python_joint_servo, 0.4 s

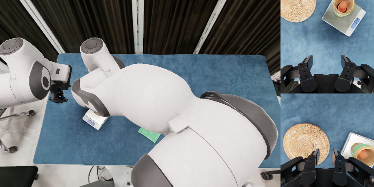R joints 35 30 1 -109 -1 141 96, 518 123 95, 2 2 -100, -96 26 -1, 29. L joints -3 4 9 -141 -7 145 59, 479 299 140, 1 -6 -100, -100 3 -1, 61. Camera 176 -30 851, 38 0 -92, 0 -100 0
right.servo_j([0.603, 0.523, 0.023, -1.903, -0.009, 2.457, 1.680])
right.gripper.move(0.029)
left.servo_j([-0.044, 0.073, 0.163, -2.456, -0.122, 2.523, 1.026])
left.gripper.move(0.061)

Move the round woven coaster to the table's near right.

right.servo_j([0.472, 0.505, 0.064, -1.922, 0.036, 2.459, 1.425])
right.gripper.move(0.038)
left.servo_j([-0.069, 0.271, 0.120, -2.297, -0.181, 2.549, 0.991])
left.gripper.move(0.060)
